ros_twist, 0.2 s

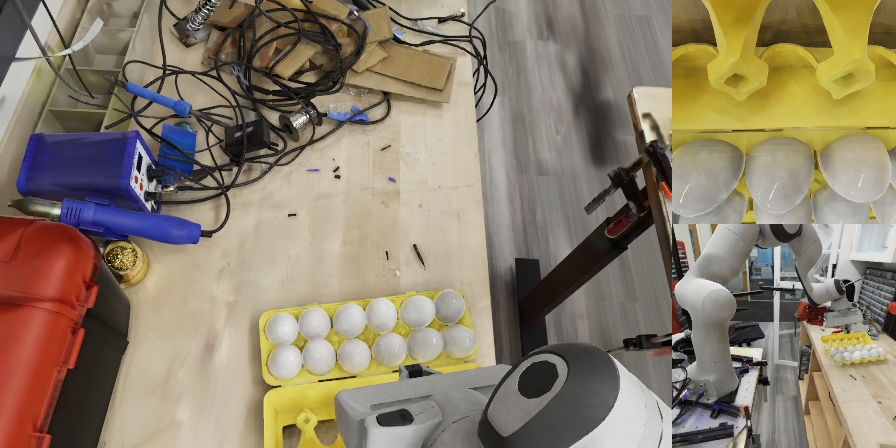R 579 259 125, 21 -58 -79, 97 23 9, 0. Camera 666 364 711, 2 -45 -89, -100 -6 1

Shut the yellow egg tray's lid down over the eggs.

twist: {linear: {x: -0.001, y: 0.001, z: 0.004}, angular: {x: 0.02, y: 0.00, z: 0.02}}
gripper: {position: 0.000}
